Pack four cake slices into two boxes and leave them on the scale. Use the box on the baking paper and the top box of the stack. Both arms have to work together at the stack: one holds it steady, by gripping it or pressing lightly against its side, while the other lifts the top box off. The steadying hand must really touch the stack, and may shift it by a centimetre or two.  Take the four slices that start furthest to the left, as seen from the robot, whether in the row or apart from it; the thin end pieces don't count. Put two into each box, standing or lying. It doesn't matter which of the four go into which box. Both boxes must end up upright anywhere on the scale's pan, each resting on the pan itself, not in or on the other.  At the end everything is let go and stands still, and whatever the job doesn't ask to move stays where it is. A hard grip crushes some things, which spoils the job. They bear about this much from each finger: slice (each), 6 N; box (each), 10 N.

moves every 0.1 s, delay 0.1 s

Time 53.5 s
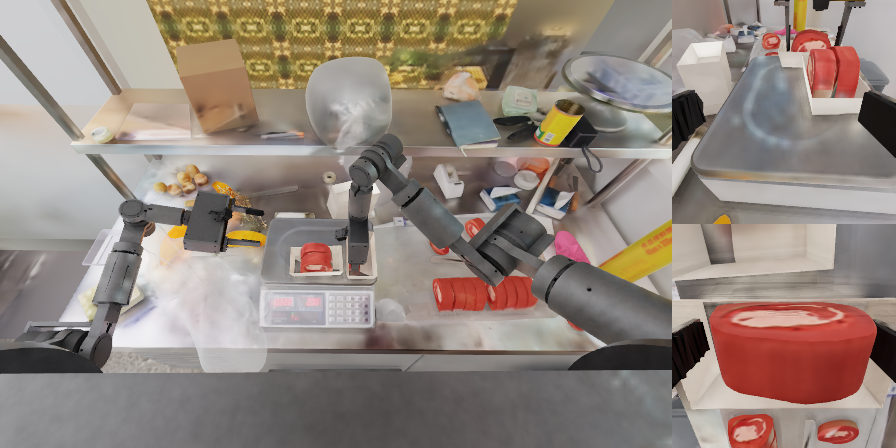C555 R515675351501600499504501600096e581634319 L450665364595531503503500400096e369665285 E500554

R514466494500499500500
R531482487500497500500e515514497
R547497480501496500500e529529490
R551505478500496500500
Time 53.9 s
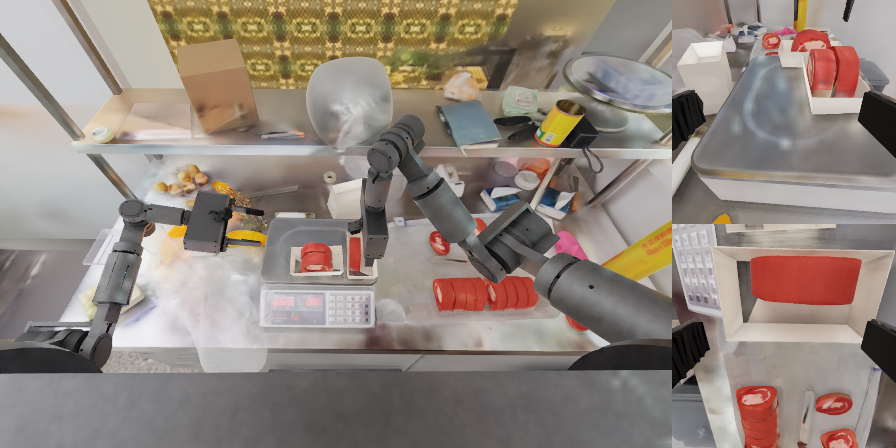C555 R528666345501600500499500600096e587637319 L450665364595531503503500400096e369665285 E500554

R553507479499496500500
R550514482500497500500
R549523485500497500500
R545532487
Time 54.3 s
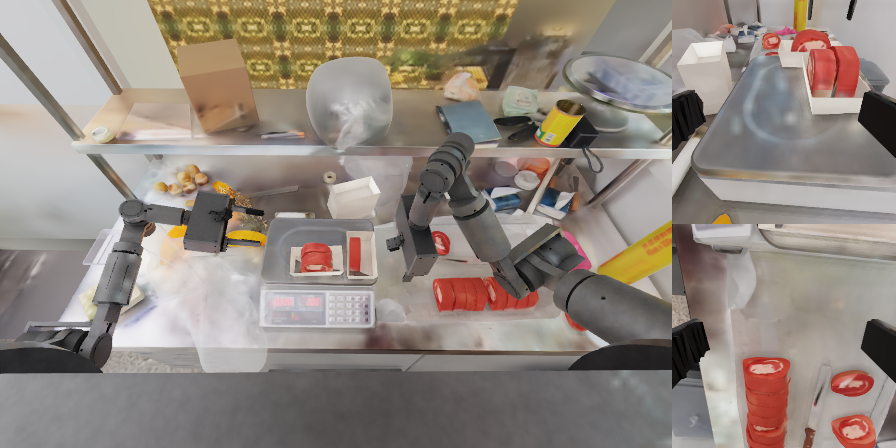C555 R550672336500600500493500600096e605648313 L450665364595531503503500400096e369665285 E500554

R542538490500498499500
R541539490
R540539491500498500500
R533532492
